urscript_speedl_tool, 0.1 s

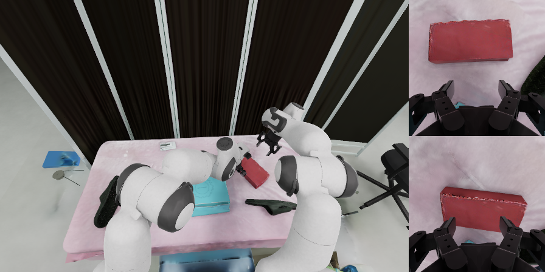R 350 925 716, -32 94 -8, 64 15 -76, 68. L 187 929 588, 31 93 22, 56 1 -83, 68. Camera 1090, 0 75 67, 100 0 0

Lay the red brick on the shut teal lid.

speedl(in_tool([0.071, -0.005, 0.088, -0.14, 0.06, 0.17]), a=5) # right
rq_move(52) # right
speedl(in_tool([0.013, -0.032, 0.115, 0.00, 0.06, -0.06]), a=5) # left
rq_move(51) # left
